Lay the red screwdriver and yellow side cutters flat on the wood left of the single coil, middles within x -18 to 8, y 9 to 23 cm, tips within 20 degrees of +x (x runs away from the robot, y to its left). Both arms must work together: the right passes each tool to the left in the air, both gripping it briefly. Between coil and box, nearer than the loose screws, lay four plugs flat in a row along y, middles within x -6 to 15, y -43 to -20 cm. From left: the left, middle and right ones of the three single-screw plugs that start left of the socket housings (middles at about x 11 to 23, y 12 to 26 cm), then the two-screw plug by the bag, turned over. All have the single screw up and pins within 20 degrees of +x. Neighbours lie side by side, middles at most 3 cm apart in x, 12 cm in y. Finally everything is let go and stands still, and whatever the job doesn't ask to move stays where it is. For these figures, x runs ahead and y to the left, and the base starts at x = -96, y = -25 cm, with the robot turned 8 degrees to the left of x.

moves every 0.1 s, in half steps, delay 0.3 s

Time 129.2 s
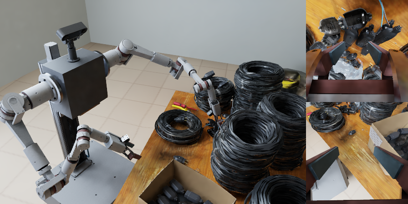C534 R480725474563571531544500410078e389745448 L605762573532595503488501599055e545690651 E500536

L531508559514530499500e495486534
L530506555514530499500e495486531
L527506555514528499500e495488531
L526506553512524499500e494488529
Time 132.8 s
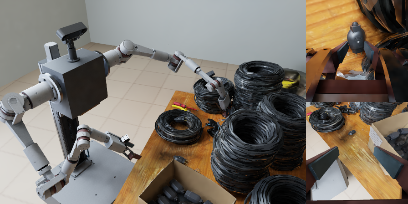C534 R481725474563571531544500410078e389745448 L632778613537592510550471581039e542687667 E500536

hold
L491494494e500500500
L466478477501502504490e500498503
L436458460501504509490e499494506
L415438450502506506490e497492510
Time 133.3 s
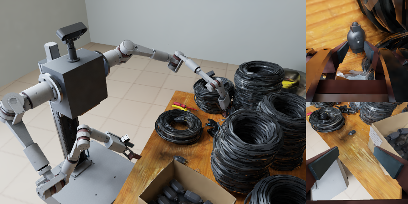C534 R481725474563571531544500410078e389745448 L632778613537592509551472581039e542687667 E500536

L403424454504506505490e496490515
L401420465504508505490e497490512
L411422476505508504490e497492512
L429436487506506501490e499492508
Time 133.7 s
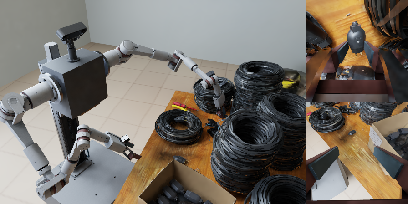C534 R481725474563571531544500410078e389745448 L614766604532594511555472579039e542686669 E500536

L458460493e497494507
L484484499e498498504
L498496501
hold
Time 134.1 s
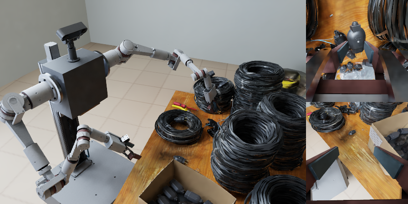C534 R481725474563571531544500410078e389745448 L599753601531594512559471575039e541685670 E500536

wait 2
L496500488e503506490
L490502458e509520464
L478504418e516538429
L462500379e518550398
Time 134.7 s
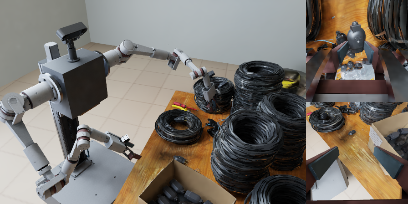C534 R481725474563571531544500410078e389745448 L599753601531594513558470576039e542686668 E500536

L448492353497504500490e514554372
L434482336496504498490e505554353
L421472335e495546343
L414462340496504498490e484536341
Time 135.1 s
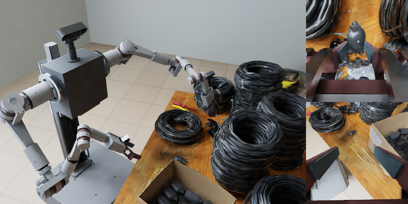C534 R481725474563571531544500410078e389745448 L591752579531594513558470576039e543693650 E500536

L413456356496502495490e475526353
L418456379496502495490e472516372
L433462410e473508404
L457476447e481504442
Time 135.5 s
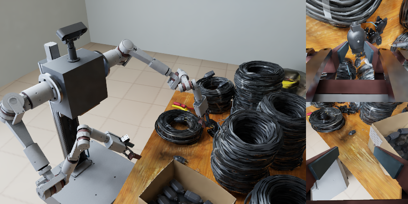C534 R481725474563571531544500410078e389745448 L575745548534593511558470576039e542701621 E500536

L482490478e494500477
L496498495
hold
hold
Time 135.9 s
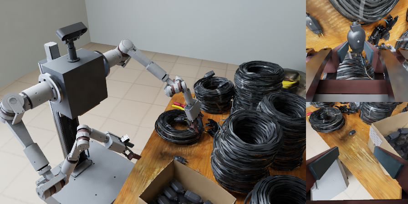C534 R480725473563571531544500410078e389745448 L565740534535593509559470575038e537703605 E500536

hold
L482542486499498498490e486530495
L435630461496496495490e452590485
L385694447495498496490e420632482
L388662458e426610487
L441574483e464550494
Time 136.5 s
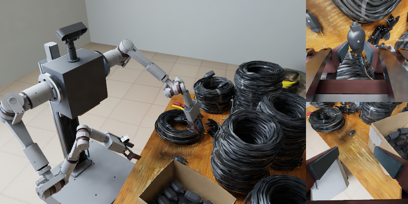C534 R480725474563571531544500410078e389745448 L561750531538592509555469578038e534709603 E500536

L486514495
hold
hold
hold
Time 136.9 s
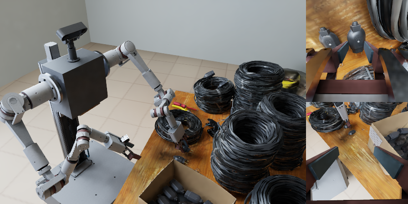C534 R480725474563571531544500410078e389745448 L546771526537593508556471577038e524725601 E500536

L500514500e497506507
L502538499498502501490e495514514
L502542499e495516514
L500524503e496508508
L498506501
hold
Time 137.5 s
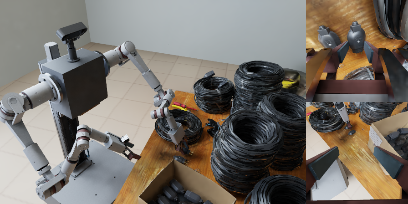C534 R480725474563571531544500410078e389745448 L546776525537593506556472578038e524726602 E500536

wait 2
L500500500500500500518
L500500500500500500518
L500500500500500500516
hold
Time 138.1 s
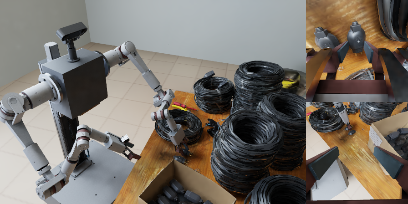C534 R480725474563571531544500410078e389745448 L546777525537593507557472578039e523726603 E500536

hold
hold
hold
hold
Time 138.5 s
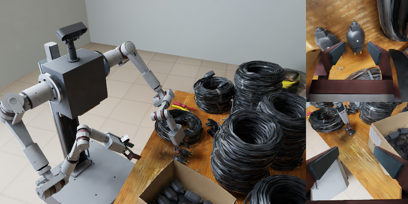C534 R480725474563571531544500410078e389745448 L546777525537593507557472578054e523726603 E500536

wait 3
L503498500499498498500e500500500
L506496501497492500500e501498502
L510490503494486499500e503496500
L515482504492478499500e504496502
L519480506489470498500e504494502
L522474506484464499500e506492501
L525470507483458497500e507492503
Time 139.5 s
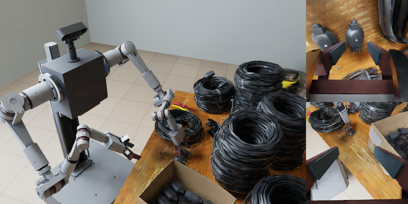C534 R480725474563571531544500410078e389745448 L548776526537593507548474584054e524726603 E500536

L529466509480454497500e508490501
L529462509479452498500e510490503
L531460512479448498500e508488501
L532458514478444496500e507488500
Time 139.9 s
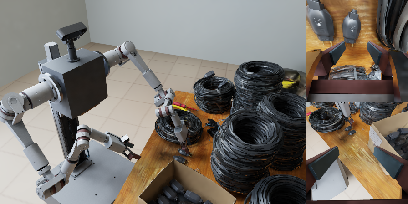C534 R480725474563571531544500410078e389745448 L553770527536593507520485597054e525724603 E500536

L532458514478442496500e508488501
L531456515477440499500e510486500
L532456517477440499500e510486503
L532456517476442498500e508488504
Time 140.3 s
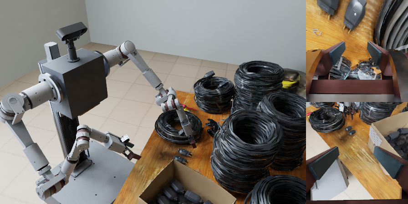C534 R480725474563571531544500410078e389745448 L559763530535593506483500599054e526723604 E500536

L530458518476442498500e509488506
L526458518477442499500e508488504
L526460518477444499500e507488503
L523462518478446501500e507490503
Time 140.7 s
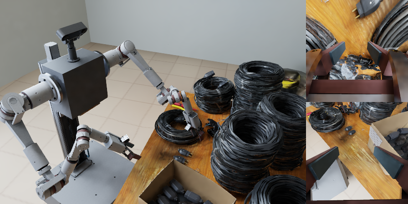C534 R480725474563571531544500410078e389745448 L566753534533594505437517576054e528720604 E500536

L521464519480450500500e507488503
L519466516483454500500e507488503
L518470514484458502500e506490501
L517472513486462501500e506492501
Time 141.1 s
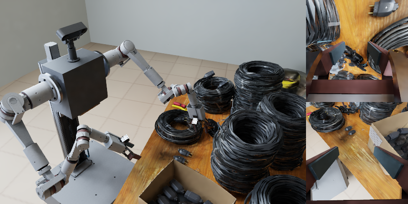C534 R480725474563571531544500410078e389745448 L571745537531595503413527541054e530717604 E500536

L511478512487468499500e504494502
L509482509490476500500e504496502
L507488507493482500500e503496500
L505492504497490500500e502496499
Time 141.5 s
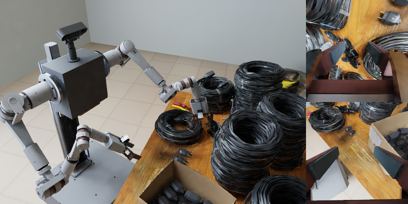C534 R480725474563571531544500410078e389745448 L574740540529596502405529512054e531716605 E500536

L502496503e500498500
hold
hold
hold
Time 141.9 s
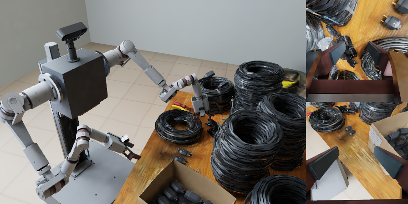C534 R480725474563571531544500410078e389745448 L575738541529596501404529504054e531715605 E500536

hold
L504504502498494501500e500502503
L519514509494484502500e501506512
L536526519487470502500e500512524
L551540530482456503500e500518534
L565552542481446504500e499520543
L574558555480438502500e499520550
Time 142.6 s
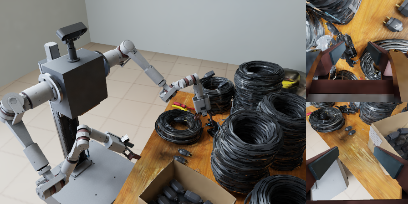C534 R480725474563571531544500410078e389745448 L578740543528596500404528490054e532716608 E500536

L583562566478432504500e498522556
L588564577477430502500e497520557
L587560585478428501500e495520558
L581558592478430501500e495518558
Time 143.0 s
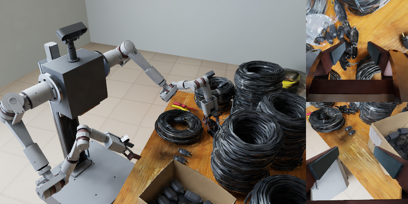C534 R480725474563571531544500410078e389745448 L594752553526596496419520445054e531720617 E500536

L577552592479436498500e493516555
L567546589482442499500e494512549
L555536576486452498500e495508538
L541524559490464497500e496504528
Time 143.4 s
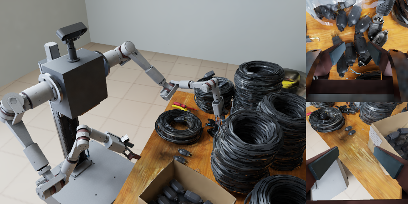C534 R480725474563571531544500410078e389745448 L610763568528596494453509412054e531723627 E500536

L521514536494480499500e497502517
L508506514498494501500e499500506
L502502503
hold
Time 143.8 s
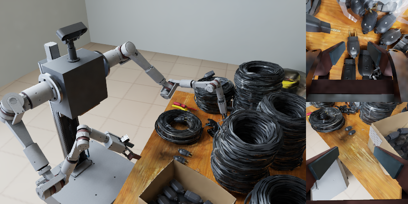C534 R480725474563571531544500410078e389745448 L621770582532595495484500401054e530726634 E500536

hold
hold
L509520499500498500500e498502497
L528556497500496500500e497504490
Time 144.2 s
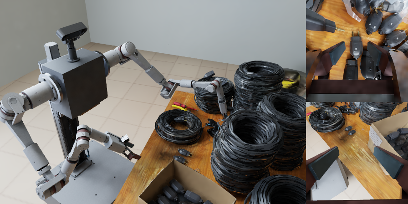C534 R480725474563571531544500410078e389745448 L621770583531595495485500401054e530726635 E500536

L527566500500496500500e496504488
L510534500e498504494
L503508500
hold
hold
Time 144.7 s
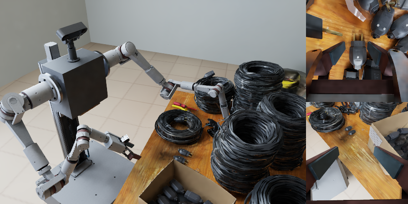C534 R480725474563571531544500410078e389745448 L626780584532595496488500401054e529726634 E500536

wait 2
L500500500500500500460
L500500500500500500460
L498500501500500500460
L500500500500500500460
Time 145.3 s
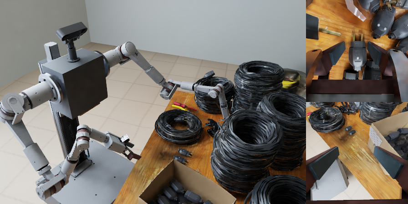C534 R480725474563571531544500410078e389745448 L626780584532595496488500401044e529726634 E500536

L500500500500500500460
L500498500500500500460
hold
hold
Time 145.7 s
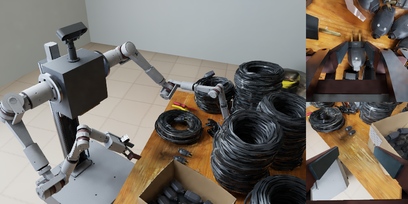C534 R480725474563571531544500410078e389745448 L626780584532595496488500401041e530724634 E500536

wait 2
L505450489500502500490e518474497
L507338475498510501490e554416496
L504254475498518501490e573370499
L503288490500516500490e558384502
L502400499499506498490e526444501
L501478502
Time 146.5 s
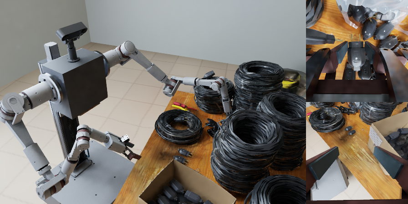C534 R480725474563571531544500410078e389745448 L625753580529595493480499402041e536716633 E500536

hold
hold
hold
L491506484502502499490e500502493
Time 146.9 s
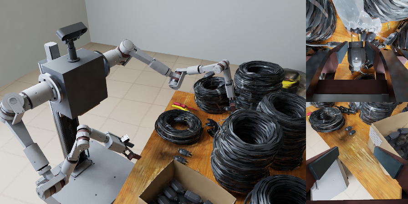C534 R480725474563571531544500410078e389745448 L626739579530595492477499403041e541705632 E500536

L466524443504504499490e495512476
L429546388507508500490e489524454
L388562342507516500490e481534432
L350572312507520500490e472542419
L313576299504522499490e463544411
L284572303500526497490e455546410
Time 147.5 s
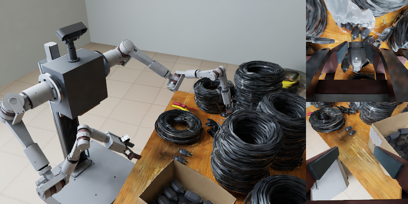C534 R481725474563571531544500410078e389745448 L612747560530595494472503404041e538709625 E500536

L268562322497526500490e450544413
L269550351494524502490e449538419
L291536384494522502490e454530432
L332524421494518502490e461522449
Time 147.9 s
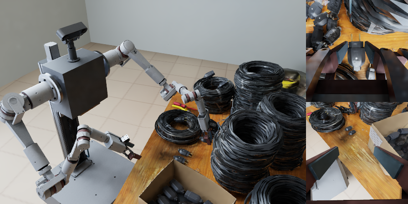C534 R481725474563571531544500410078e389745448 L569762519530595490458504409041e531718608 E500536

L397510456496510501490e475514469
L461504484e491504487
L493500497
hold
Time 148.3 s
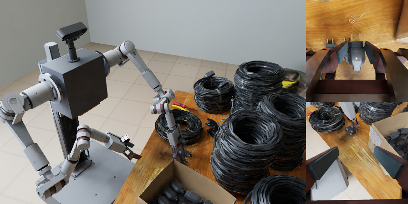C534 R480725474563571531544500410078e389745448 L534767501527595482447499415041e523723597 E500536

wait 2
L503510488e498500494
L511530467e490500483
L513534466e489502481
L504518485e493502490
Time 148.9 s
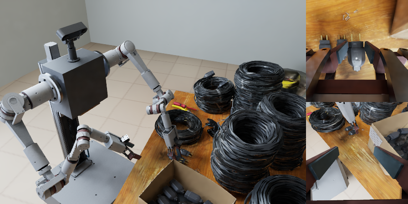C534 R480725474563571531544500410078e389745448 L533767501527595482447499415041e522723595 E500536

L500504497
hold
hold
hold
